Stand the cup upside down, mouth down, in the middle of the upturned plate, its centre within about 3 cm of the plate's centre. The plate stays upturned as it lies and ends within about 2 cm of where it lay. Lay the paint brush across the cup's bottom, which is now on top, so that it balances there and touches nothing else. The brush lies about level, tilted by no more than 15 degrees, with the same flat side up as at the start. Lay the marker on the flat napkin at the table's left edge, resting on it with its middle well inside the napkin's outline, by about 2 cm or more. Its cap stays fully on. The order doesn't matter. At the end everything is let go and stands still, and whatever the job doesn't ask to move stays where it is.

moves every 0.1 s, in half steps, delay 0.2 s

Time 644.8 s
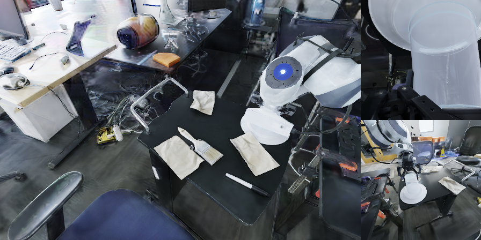C544 R584622392535576554416499554075e610470327

R504502499
R504502499
hold
hold
hold
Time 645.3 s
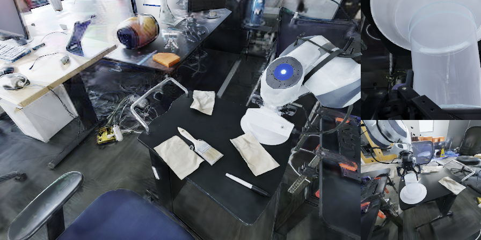C544 R585623392535576554416500554075e610470327

hold
R497508500
R499516499499498501490
R497520500
R499524501
R497524503
R496522504e478524477
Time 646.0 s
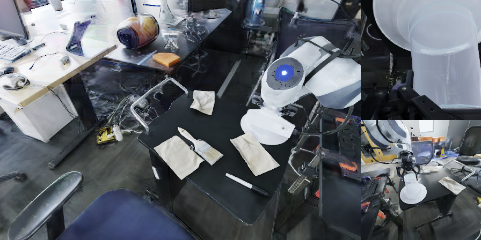C544 R585623391535577554416500554075e610470327

R496522507e477524472
R496520507
R493516510501496501514
R493514510501496501514
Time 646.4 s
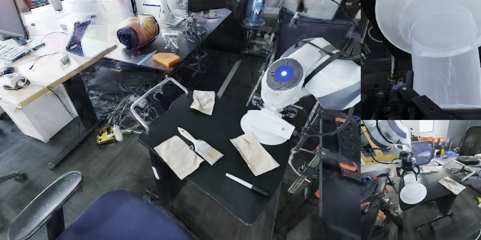C544 R586624390535577553417500555075e609471326

R494512511501496501514
R497508508500498500508
R494498503e498506480
R493486498e509496483
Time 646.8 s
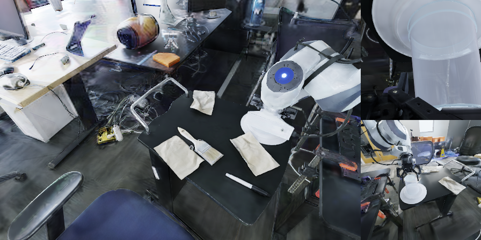C544 R585626391534577554416500554088e608472324

R486456488
R484432477
R476414451493486498500
R468402426483474497500
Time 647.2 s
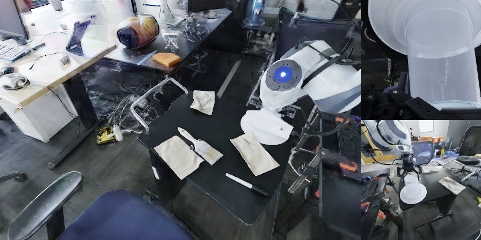C544 R583623391533577555415499553088e610471322

R454412390468446492472
R446426364456422489472
R442446348447406487474
R439462343442396486484
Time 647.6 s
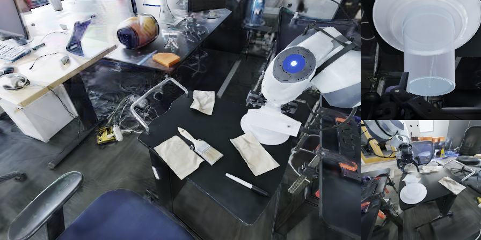C544 R574614379523581554405506532076e620464324

R434474340441392487494
R431482342441390487500
R429496347444392487500
R434506364449400487500
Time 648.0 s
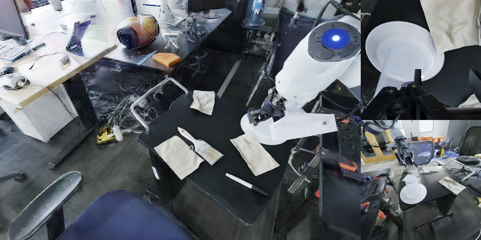C544 R563611356505593536404515475060e629458330

R446508394459418492500
R447538407463424493500
R456538439477446497500
R454566439479446495500
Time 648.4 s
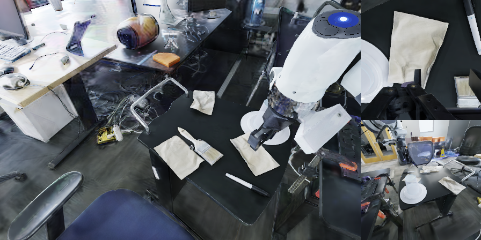C544 R555612337499599513425508435060e628459329

R458586449482456495500
R460604452485462495500
R468598472490476495500
R475588482494488497500
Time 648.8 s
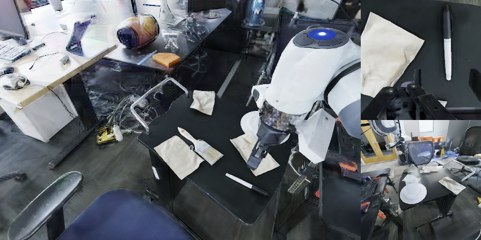C544 R551622329499600503443501418060e618464327

R479558487496494498500
R481534488
R482512487
R482498487
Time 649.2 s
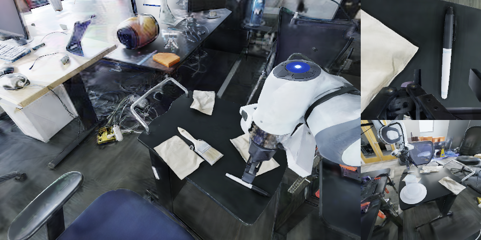C544 R550634329501600502448502414060e608472326

R485492487
R488492487
R489492488
R489492488
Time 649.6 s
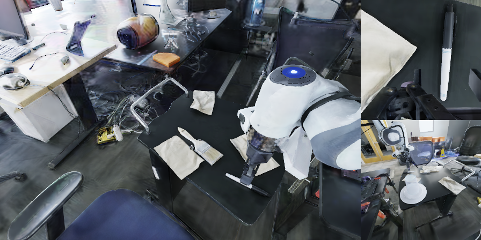C544 R549635328500600502449502414060e606473326

R492494491
R495494494
R500496497
R503496497
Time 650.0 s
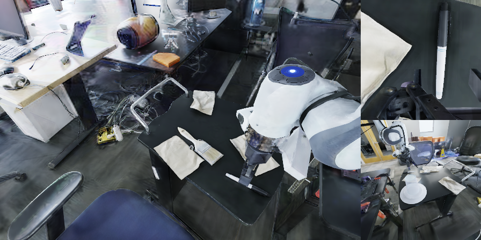C544 R548634327500600500448500414060e606473327

R504496499
R504496499
R504496499
R504496499
R504496499
R503496500
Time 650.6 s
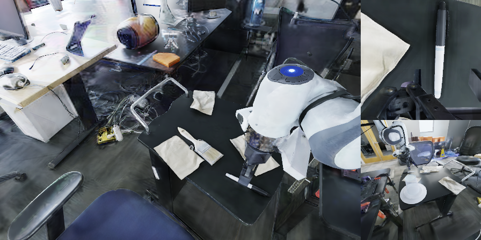C544 R548634327500600500448500415060e606473327

hold
hold
hold
hold
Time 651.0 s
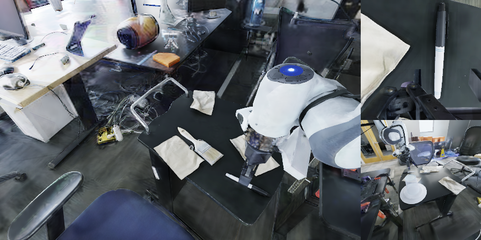C544 R548634327500600500448500415060e606473327

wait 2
R501506501500500500480
R503512500500502500480
R504530502500502500483
R504550502500502500492
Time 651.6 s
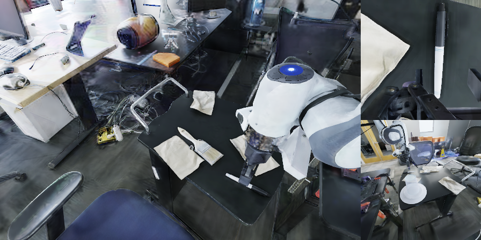C544 R548634327500600500448500415047e606473328

R503562500
R497570500
R489560500
R483548500
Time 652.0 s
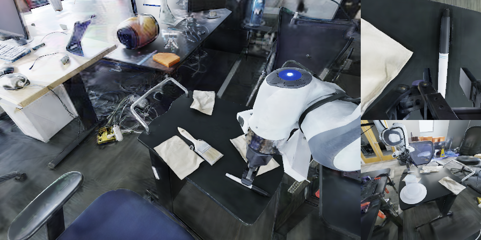C544 R551638327502600500448501415040e604475328

R480534499500500506495
R480524499500500506495
R482520498500500506492
R483518500500500506495
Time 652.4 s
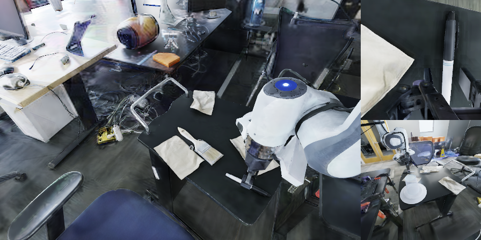C544 R551642327503600500448501415034e601478328

R484520501500500506492
R487520501500500506495
R493516501500500503492
R496510501500500500495
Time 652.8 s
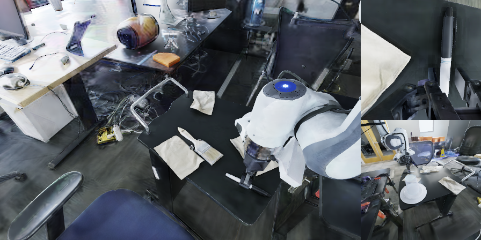C544 R549643327501600500448500415025e600479328

R497502500500500500476
R497496500500500500480
R500496500500500500482
R503496500500500500489
